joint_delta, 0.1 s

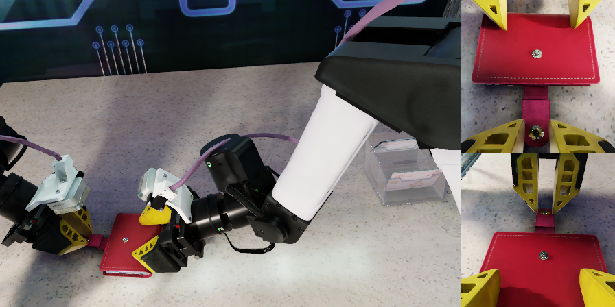R joints 50 122 48 47 -34 -17, 232 119 29, 4 93 -37, 100 -4 0, 60. L joints 4 102 50 -47 41 103, 245 215 26, -9 -65 -75, -99 11 2, 20. Camera -125 -4 495, 75 -3 -66, -7 -100 -4

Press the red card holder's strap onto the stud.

R503504501482513506501 L451452499504537423499
